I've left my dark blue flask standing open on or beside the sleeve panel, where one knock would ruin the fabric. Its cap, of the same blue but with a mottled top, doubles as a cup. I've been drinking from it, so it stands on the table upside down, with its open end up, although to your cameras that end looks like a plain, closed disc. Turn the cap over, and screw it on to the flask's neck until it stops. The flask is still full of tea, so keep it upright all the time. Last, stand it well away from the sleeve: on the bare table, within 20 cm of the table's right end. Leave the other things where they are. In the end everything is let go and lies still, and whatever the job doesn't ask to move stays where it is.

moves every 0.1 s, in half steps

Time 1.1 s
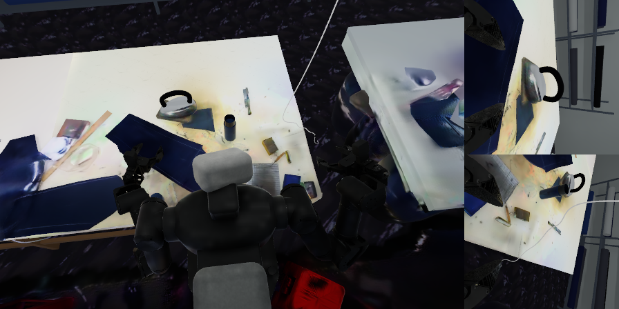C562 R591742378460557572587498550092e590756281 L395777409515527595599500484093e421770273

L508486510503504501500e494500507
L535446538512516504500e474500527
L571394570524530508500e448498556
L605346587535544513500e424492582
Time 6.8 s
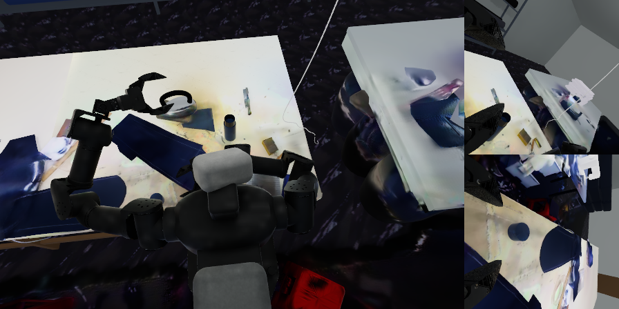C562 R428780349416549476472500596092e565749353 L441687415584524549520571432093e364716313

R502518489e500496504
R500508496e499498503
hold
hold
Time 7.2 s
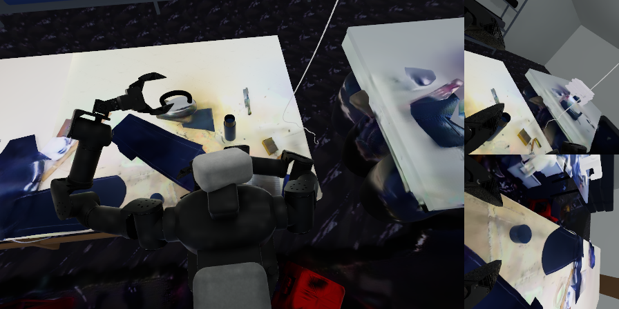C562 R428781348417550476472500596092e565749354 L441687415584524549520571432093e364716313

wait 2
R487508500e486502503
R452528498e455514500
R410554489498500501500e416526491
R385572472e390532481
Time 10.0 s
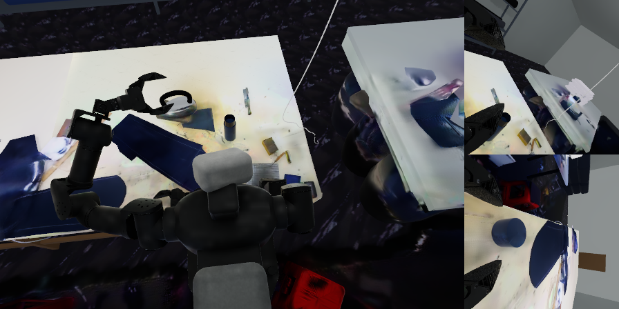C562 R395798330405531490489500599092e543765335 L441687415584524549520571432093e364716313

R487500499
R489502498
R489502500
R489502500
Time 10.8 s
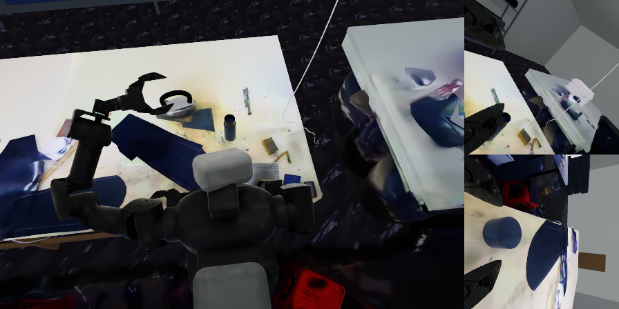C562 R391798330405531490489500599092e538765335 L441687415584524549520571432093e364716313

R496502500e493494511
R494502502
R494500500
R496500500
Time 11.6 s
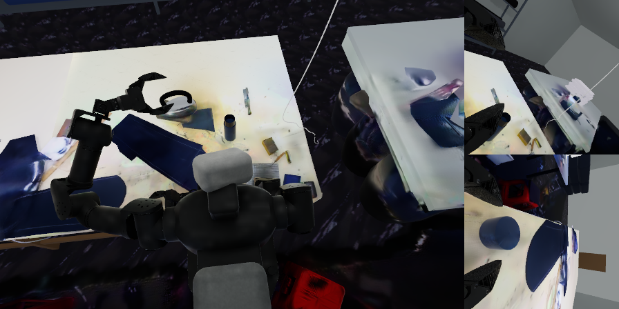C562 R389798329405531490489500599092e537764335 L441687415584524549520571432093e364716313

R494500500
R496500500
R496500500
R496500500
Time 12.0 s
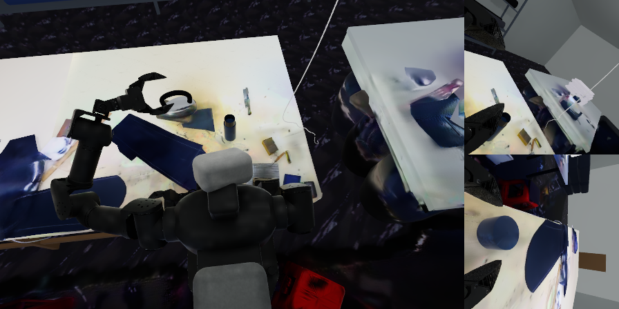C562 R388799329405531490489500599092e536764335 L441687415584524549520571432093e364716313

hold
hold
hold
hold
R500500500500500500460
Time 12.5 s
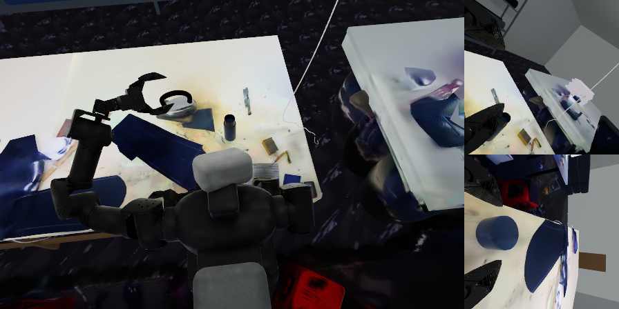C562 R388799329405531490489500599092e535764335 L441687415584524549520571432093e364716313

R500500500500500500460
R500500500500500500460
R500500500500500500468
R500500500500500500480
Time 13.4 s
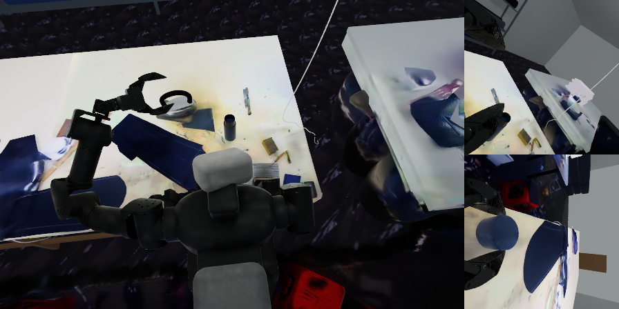C562 R389796329406531489489500599061e536764336 L441687415584524549520571432093e364716313

R506472504
R503484503
R501492504
R500498504
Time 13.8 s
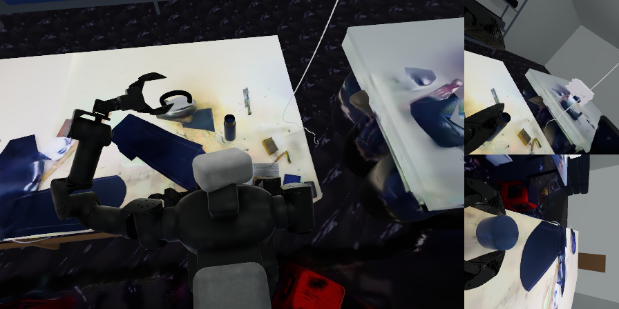C562 R389794329405531489489500599061e537763337 L441687415584524549520571432093e364716313

hold
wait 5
R501496502498500501490e501500502
R499486509493502503490e501500502
R497470520483504506490e502500499
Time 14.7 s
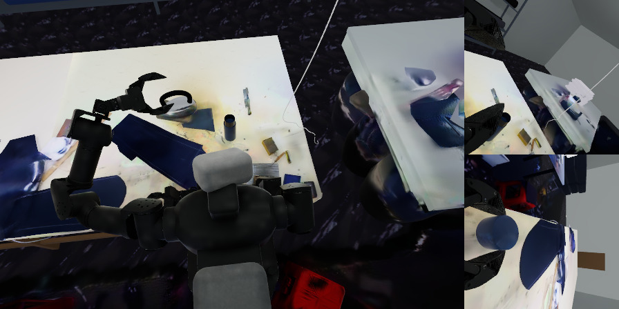C562 R389793330405530489490502599061e537763337 L441687415584524549520571432093e364716313

R495454534476508509490e504500499
R496442546470510511490e504502499
R498426558463512516490e506502500
R501410572458514520490e508502499
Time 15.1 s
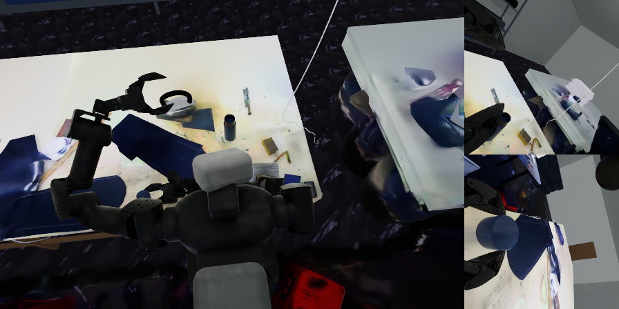C562 R388779341402518491496527596061e538763337 L441687415584524549520571432093e364716313

R509400586455516523490e508502499
R516388601455516528490e510502498
R528382615452518531490e512502498
R544374629451518535490e514502497
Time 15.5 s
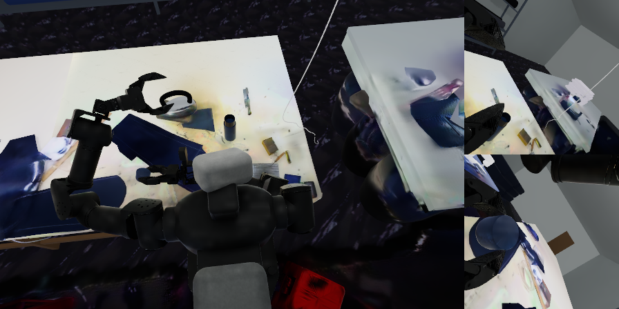C562 R392755361400495499497558581061e540764337 L441687415584524549520571432093e364716313

R559372636453518539490e515502499
R575374645453520541490e516502498
R591378647456520542490e516502496
R606384648459520545490e516504496
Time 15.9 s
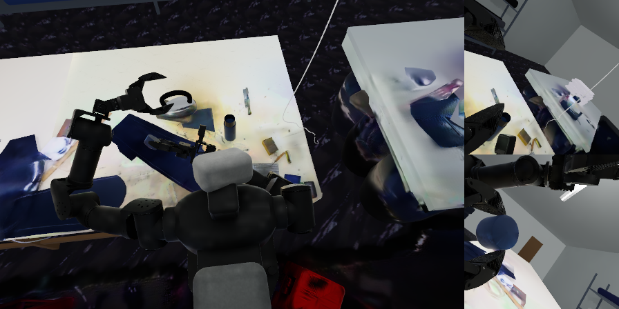C562 R408729391407469518485579559061e544764337 L441687415584524549520571432093e364716313

R618394646464518546490e516502496
R627408636467518542490e516502496
R633420628470518541490e516502496
R631434611474516539490e515502494
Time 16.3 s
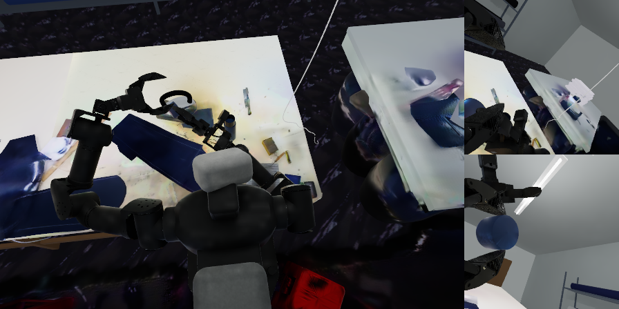C562 R434711418423449539465584542061e547764336 L441687415584524549520571432093e364716313

R623446595479514536490e511502496
R610458578483512530490e511502496
R593466561486510525490e509502497
R569478543490508519490e507502497
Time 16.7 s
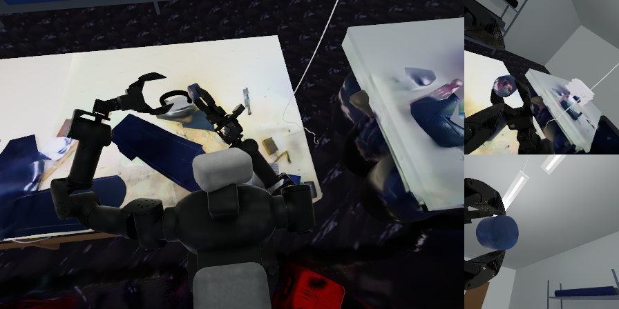C562 R455702433438440551452580535061e548765336 L441687415584524549520571432093e364716313

R540488521495504510490e504502499
R515496507e502500499
hold
hold
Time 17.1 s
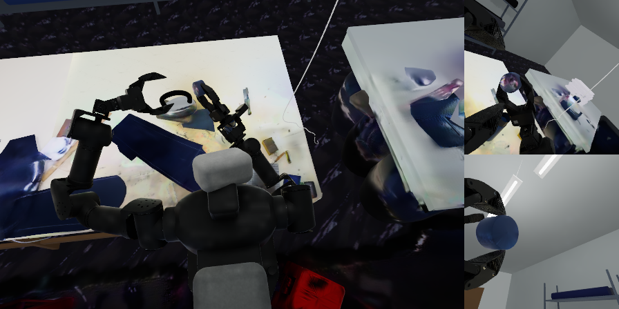C562 R459701435441439553450579535061e549765335 L441687415584524549520571432093e364717313

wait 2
L511510513497498497500e506508511
L539534543491492493500e519524534
L578566571485486488500e536538557
L607584575483486489500e547544570
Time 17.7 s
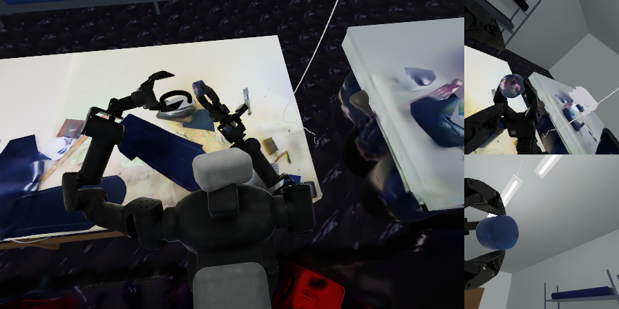C562 R458701435441439553450579535061e549765335 L449695426580522555530564430093e368721319

L610580560485488493500e549538567
L583552533490494497500e537522548
L540520511e517508522
L510502503
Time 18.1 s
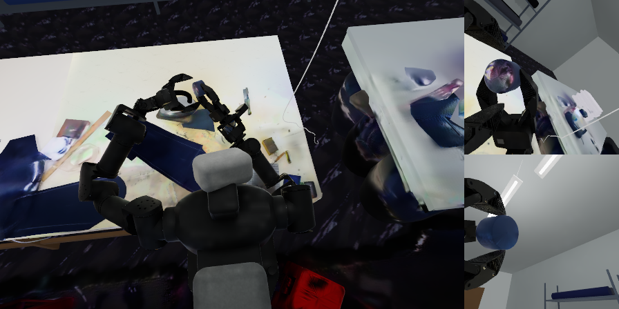C562 R458701435441439553450579535061e549765335 L462704432578524557535559427093e374725327

hold
hold
hold
L500500500500500500460
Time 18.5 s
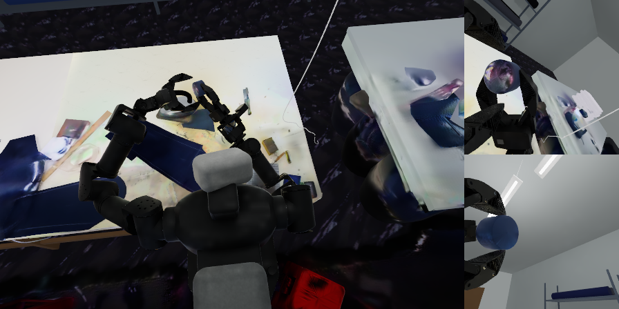C562 R458701435441439553450579535061e549765335 L462704432578524557535560428090e374725328

L500500500500500500460
L500500500500500500460
L500500500500500500469
L500500500500500500479
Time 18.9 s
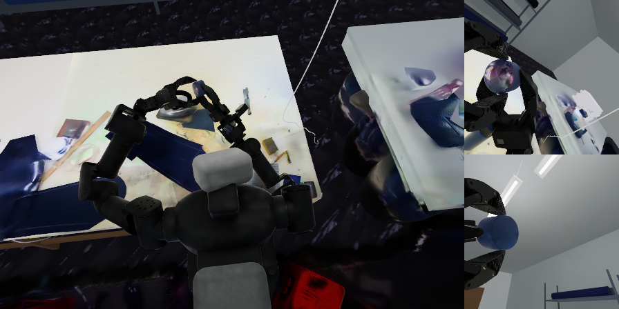C562 R459701435441439553450579535061e549765335 L462704432578524557534560427062e374725328

L500500500500500500479
L500500500500500500479
R500500500500500500533
R498500501500500500533
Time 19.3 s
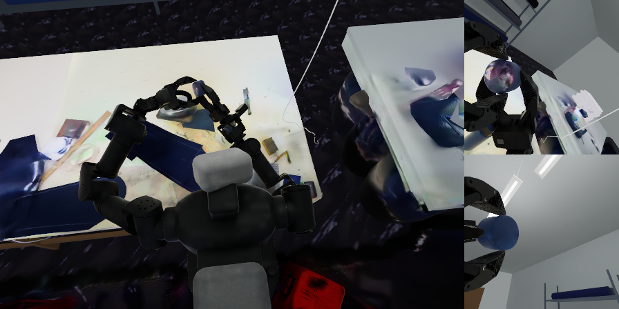C562 R459701435441439553450579535071e549765336 L462704432578524557534560428062e374725328

R500500500500500500529e517494511
R500500500500500500514e517494511
hold
hold
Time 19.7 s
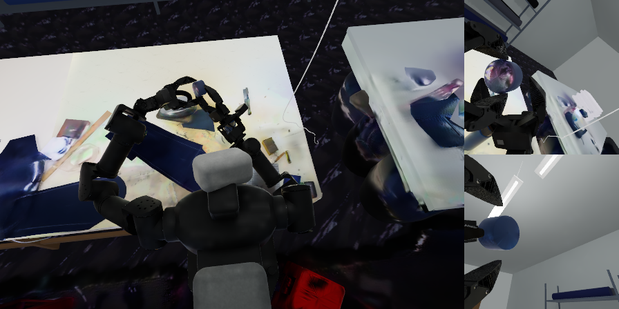C562 R458701435441439552449579535093e551764336 L462704432578524557534560428062e374725328

hold
hold
hold
hold
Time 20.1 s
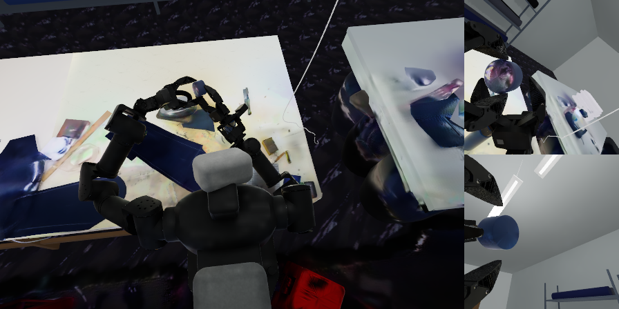C562 R458701435441439553450579535093e551764337 L462704432578524557534560428062e374725328

hold
hold
R503502501502502499500e504500500
R511504500509504495500e511500500
R522508501515510488500e519498499
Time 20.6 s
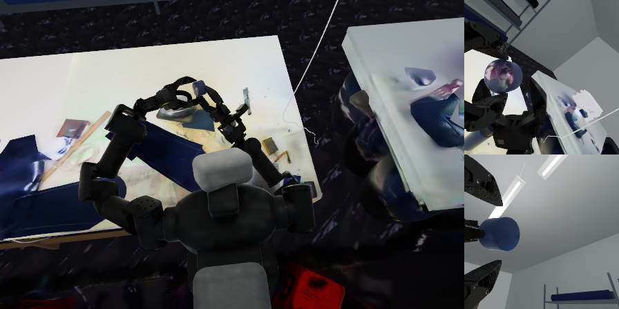C562 R460701434440438551452579539093e553764337 L462704432578524557534560428062e374725328

R536516504523514483500e530498500
R542520499530516476500e540496498
R547530500534518470500e546494498
R547536493539518466500e552492496
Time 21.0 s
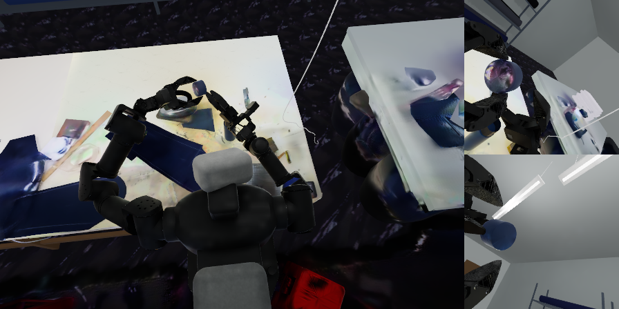C562 R468705433435438543472573562093e561763337 L462704432578524557534560428062e374725328

R545546490543516461500e556490496
R546560487545514454500e562486494
R549572488543512450500e564482493
R550586490542508446500e563480492
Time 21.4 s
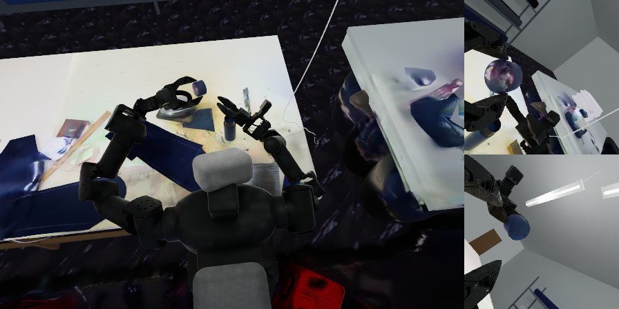C562 R476717429418451530500553585093e573759335 L462704432578524557534560428062e374725328

R554598491540506442500e563476492
R563606496535504440500e563472492
R571610497531500439500e560470490
R579610500527498441500e554470491
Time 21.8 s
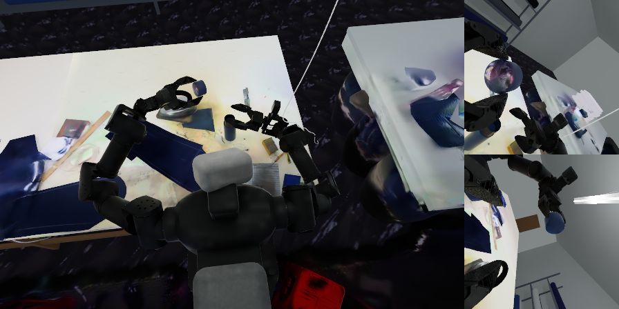C562 R488739427404483521517525595093e585754334 L462704432578524557534560428062e374725328

R588608506521500441500e550470490
R592600506516500445500e545470490
R594586506513500450500e541472489
R588572506509500456500e533474492
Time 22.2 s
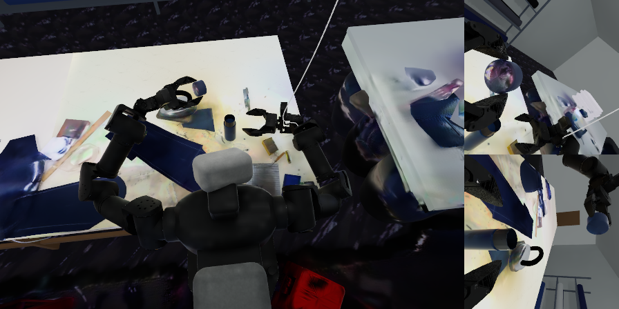C562 R506758427404518520521505598093e594748332 L462704432578524557534560428062e374725328

R577558506505500466500e526478495
R557540504504500475500e518484496
R536526504501500485500e509492497
R516510503500500494500e504496499
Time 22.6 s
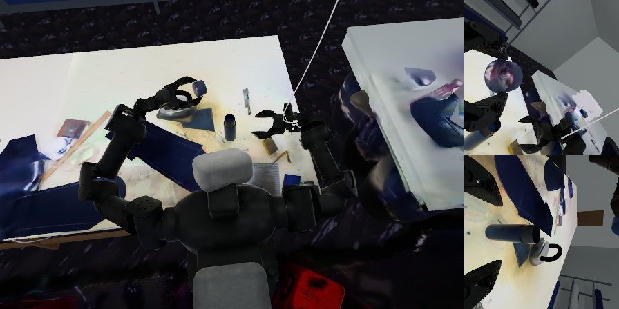C562 R515765428407532520521500598093e597745331 L462704432578524557534560428062e374725328

R507504502
R503502501
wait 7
R471524515501502502500e478516510
R392572538499504503500e424544537
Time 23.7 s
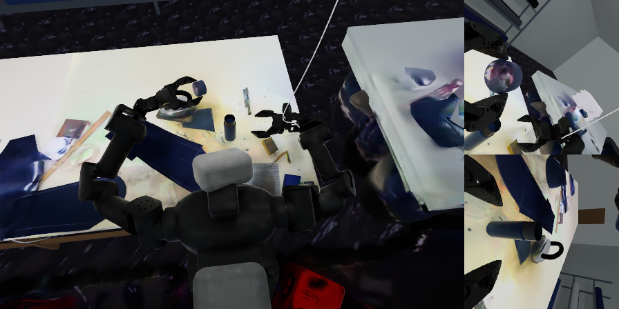C562 R512769431408533523524499597093e594747333 L462704432578524557534560428062e374725328

R311602538e376558561
R314576516498494501500e387542553
R405526503500494500500e445514529
R481500505
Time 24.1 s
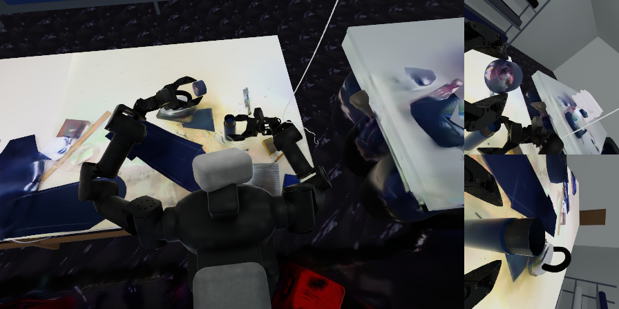C562 R485782434408532520522501598093e577754341 L462704432578524557534560428062e374725328

R504498505
hold
hold
R501500502502500499460
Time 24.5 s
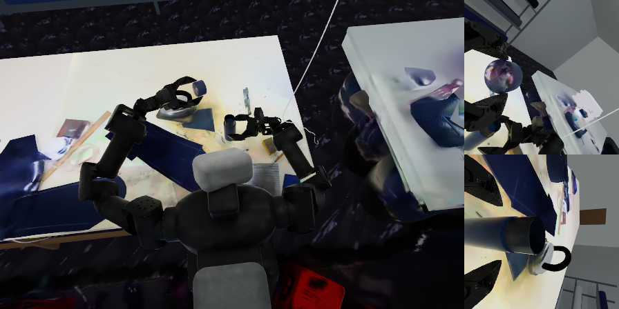C562 R485782435408532521522500598093e577754341 L462704432578524557534560428062e374725328

R500500500500500500460
R500500500500500500460
R500500500500500500468
R500500500500500500482
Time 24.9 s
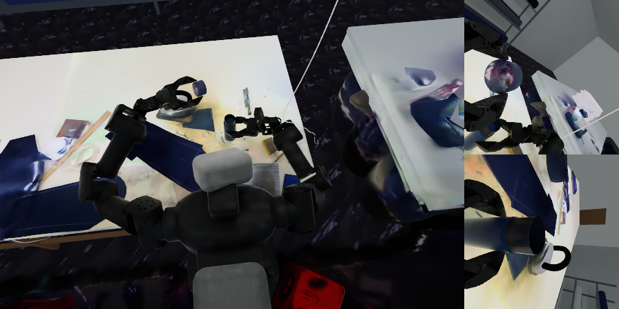C562 R485782435408532521522500598059e577754341 L462704432578524557534560428062e375725328

R500500500500500500482
R500500500500500500482
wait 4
L505506502496500501490e502500506
L523522504490504502490e511498519
L548546503481508505490e524496536
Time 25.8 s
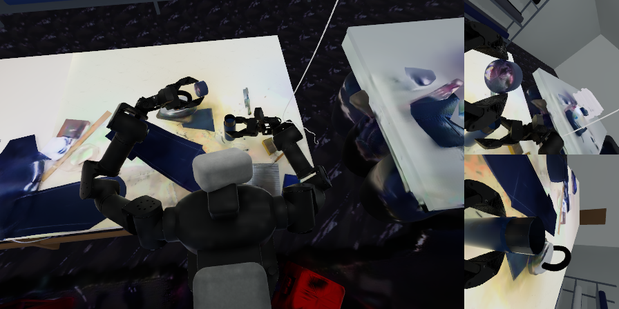C562 R485782435408532521522500598059e577754341 L465707433579528555533556424062e376725331

L573570501471512509490e537490554
L597584492463518516490e549480569
L610596480457520522490e562468581
L613602466456522531490e574454584
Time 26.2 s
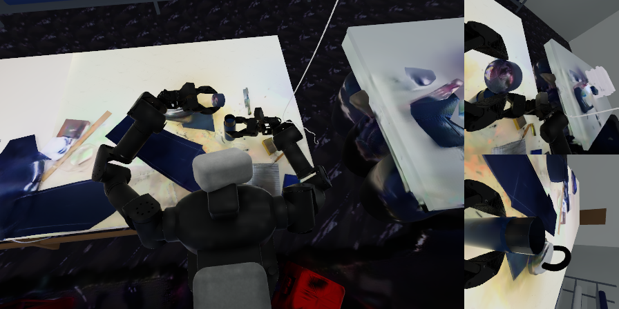C562 R485782435408532521522500598059e577754341 L484726430579551534517535408062e387720344

L603608451457520539490e582440583
L583604443459516550490e589426578
L552596440461512557490e596414569
L519580448467504561490e597406555
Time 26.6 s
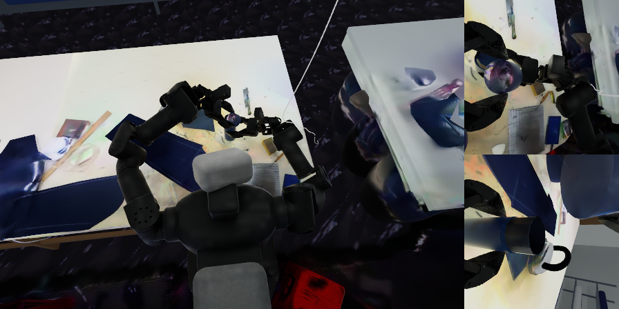C562 R485782435408532521522500598059e577754341 L497746418557582507500508400062e404705358

L484564463475494565490e594404540
L459540475481488563490e591404526
L445518489489482557490e584412514
L438500500496478553490e572424503
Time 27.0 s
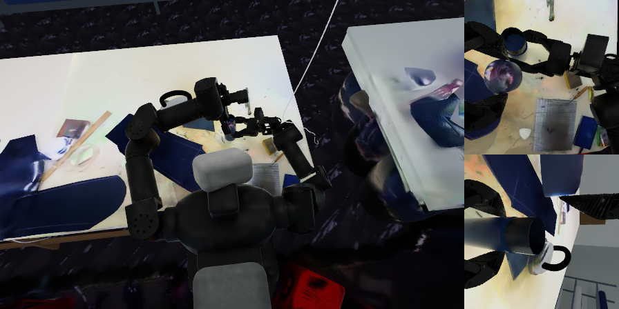C562 R485782435408532521522500598059e577754341 L489754413519598498509497400062e421688363

L444486504501480542490e561438499
L456482508503484531490e545452494
L470486507503488518490e526472495
L486494503501496508490e510488498
